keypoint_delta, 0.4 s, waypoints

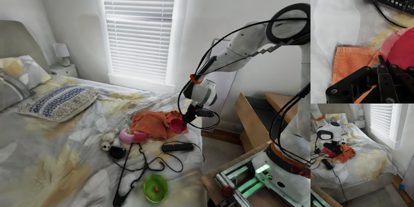R 239 612 657, -31 94 -11, -86 -33 -39, 2. Camera 691, 3 56 83, 100 -5 0

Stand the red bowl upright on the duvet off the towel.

R591489614495499503500502513
